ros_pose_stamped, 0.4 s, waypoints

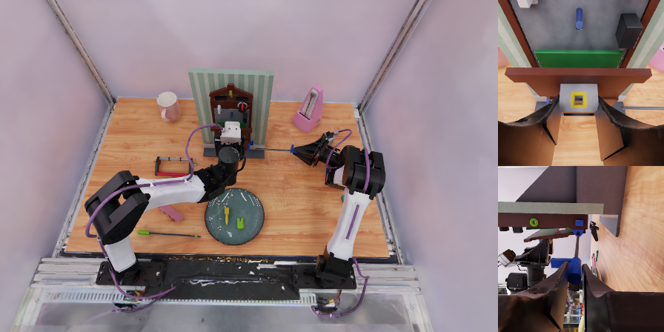R 439 -244 86, 51 86 1, 0 1 -100, 15. L 406 2 194, 99 -2 -11, -2 -100 0, 40. Camera -120 -49 917, 50 -1 -86, 1 -100 2
right_pose: {position: {x: 0.4391, y: -0.2438, z: 0.0859}, orientation: {x: -0.679, y: 0.186, z: -0.185, w: 0.686}}
right_gripper: {position: 0.0147}
left_pose: {position: {x: 0.4061, y: 0.0019, z: 0.1937}, orientation: {x: 0.745, y: -0.008, z: 0.667, w: 0.004}}
left_gripper: {position: 0.0400}

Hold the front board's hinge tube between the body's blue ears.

right_pose: {position: {x: 0.4437, y: -0.2338, z: 0.0878}, orientation: {x: -0.683, y: 0.180, z: -0.179, w: 0.685}}
right_gripper: {position: 0.0000}
left_pose: {position: {x: 0.4060, y: 0.0020, z: 0.1934}, orientation: {x: 0.745, y: -0.009, z: 0.667, w: 0.004}}
left_gripper: {position: 0.0000}
